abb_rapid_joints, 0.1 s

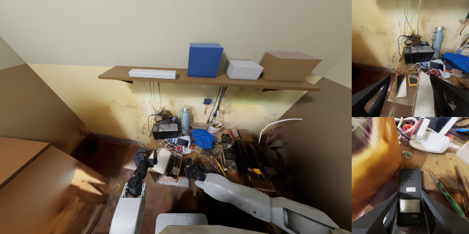R joints -20 -37 73 93 -62 -19 -36, 445 -46 19, 57 24 -78, 39 -92 1, 50. L joints -30 4 2 -127 4 27 0, 454 235 290, 94 -2 -34, -2 -100 0, 89. Torso joints -152. Base. Camera 156 58 895, 72 0 -70, 0 -100 0
T_ROB_R: MoveAbsJ [-19.6,-37.3,73.3,93.1,-61.9,-18.6,-36.0], vmax, fine, tool0;
T_ROB_R: g_MoveTo 50.0;
T_ROB_L: MoveAbsJ [-29.8,3.7,1.6,-126.7,3.8,26.7,0.2], vmax, fine, tool0;
T_ROB_L: g_MoveTo 89.3;
Set_torso [-152.4];
Set_base [0.0,0.0,0.0];

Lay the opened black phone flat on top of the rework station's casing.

T_ROB_R: MoveAbsJ [-19.5,-40.9,71.7,99.5,-64.5,-21.6,-37.9], vmax, fine, tool0;
T_ROB_R: g_MoveTo 9.1;
Set_base [0.0,-0.1,0.0];
